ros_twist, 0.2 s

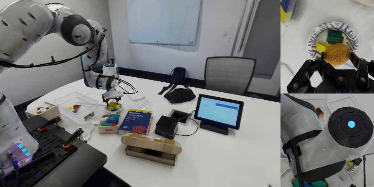R 608 53 70, 12 18 -98, -73 68 4, 70. Camera -65 -626 639, 76 46 -46, 51 -86 -3

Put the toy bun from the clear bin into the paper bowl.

twist: {linear: {x: 0.000, y: 0.000, z: -0.057}, angular: {x: 0.00, y: 0.00, z: 0.00}}
gripper: {position: 0.030}
